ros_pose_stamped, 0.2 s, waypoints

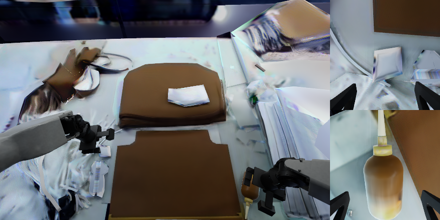R 241 -296 100, -9 3 -100, 43 90 -1, 89. L 411 370 103, 2 -10 -99, -99 -11 -1, 70. Base. Head 0 58. Camera 154 61 812, 53 1 -85, 1 -100 -1
right_pose: {position: {x: 0.2407, y: -0.2963, z: 0.0997}, orientation: {x: -0.219, y: -0.975, z: -0.007, w: 0.047}}
right_gripper: {position: 0.0892}
left_pose: {position: {x: 0.4107, y: 0.3702, z: 0.1029}, orientation: {x: 0.743, y: -0.667, z: 0.041, w: 0.033}}
left_gripper: {position: 0.0705}
base: {forward: 0.0000, left: 0.0000, turn_left: 0.000}
head: {pan: 0.000, tilt: 1.007}

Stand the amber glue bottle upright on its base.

right_pose: {position: {x: 0.2508, y: -0.3012, z: 0.0897}, orientation: {x: -0.219, y: -0.975, z: -0.007, w: 0.047}}
right_gripper: {position: 0.0896}
left_pose: {position: {x: 0.4110, y: 0.3701, z: 0.1030}, orientation: {x: 0.743, y: -0.668, z: 0.039, w: 0.037}}
left_gripper: {position: 0.0716}
